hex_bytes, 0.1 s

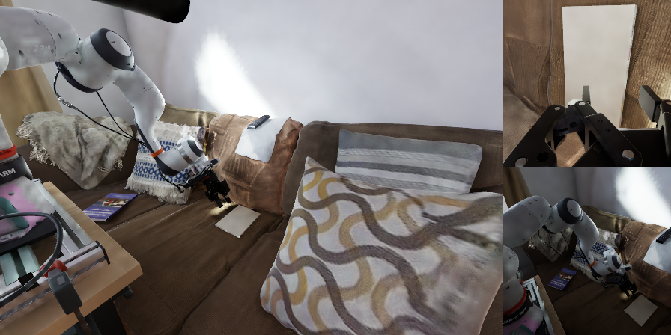R -126 522 781, 52 79 -32, -70 61 36, 56. Camera 585, 0 40 92, 100 1 0

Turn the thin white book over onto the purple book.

81982C87A8008008005B6
